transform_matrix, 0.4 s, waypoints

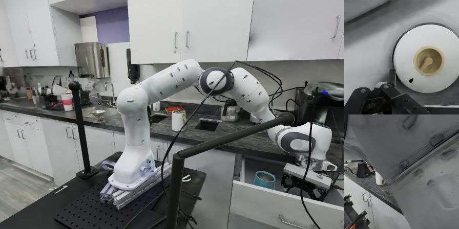R 183 -685 -151, -9 5 -99, 43 90 0, 78. Camera -553 -419 389, 88 39 -26, 41 -91 0
matrix: -0.899 0.428 -0.092 0.183 0.425 0.904 0.049 -0.685 0.104 0.005 -0.995 -0.151; gripper: 0.078

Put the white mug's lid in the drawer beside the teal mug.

matrix: -0.898 0.429 -0.092 0.184 0.427 0.903 0.045 -0.686 0.103 0.001 -0.995 -0.152; gripper: 0.060
